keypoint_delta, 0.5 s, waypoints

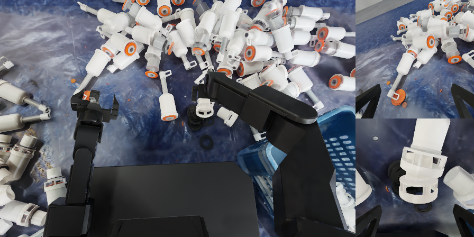R 168 824 302, -1 99 -14, 100 0 -7, 99. L -246 669 263, -4 39 92, 96 29 -8, 99. Camera 955, 5 96 26, 100 -5 0

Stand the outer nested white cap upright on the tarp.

R507522498507502508495501504
